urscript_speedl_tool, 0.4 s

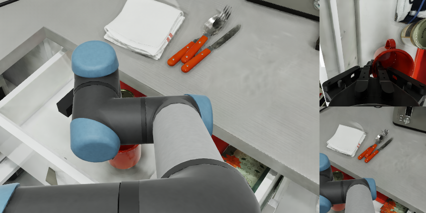R -107 827 492, 0 100 -2, 59 1 81, 7. Camera 750, 0 80 59, 100 0 0

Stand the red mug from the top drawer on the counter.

speedl(in_tool([-0.041, -0.002, -0.169, 0.00, 0.00, 0.00]), a=5)
rq_move(255)
